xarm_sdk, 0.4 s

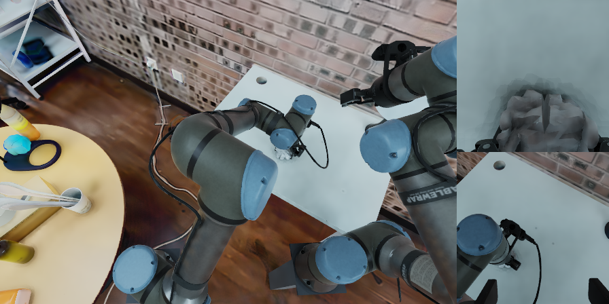R 370 -342 416, 48 -2 -88, -1 -100 1, 87. L 455 -233 7, 0 0 -100, -59 -81 0, 69. Camera -81 46 935, 51 -3 -86, -4 -100 2
right.set_servo_cartesian([369.8, -342.4, 416.4, 179.2, -28.9, -0.5])
right.set_gripper_position(847)
left.set_servo_cartesian([455.4, -233.3, 7.0, 179.8, -0.1, -35.8])
left.set_gripper_position(670)

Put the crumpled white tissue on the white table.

left.set_servo_cartesian([455.0, -233.5, 55.1, 179.8, -0.1, -35.4])
left.set_gripper_position(847)
